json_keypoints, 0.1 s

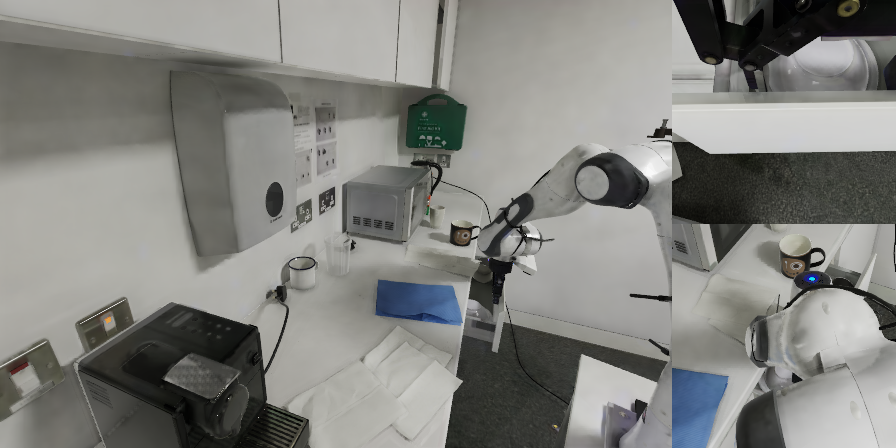R 440 -360 -87, -1 -1 -100, 26 -96 0, 87. Camera 226 789 591, 60 -71 -36, -76 -64 -1
{"arm": {"points": [441.4, -359.4, 32.9, 425.5, -308.5, -87.3, 454.0, -412.1, -86.9]}}

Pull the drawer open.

{"arm": {"points": [367.6, -378.2, 36.9, 353.5, -326.0, -83.0, 380.9, -429.9, -83.2]}}
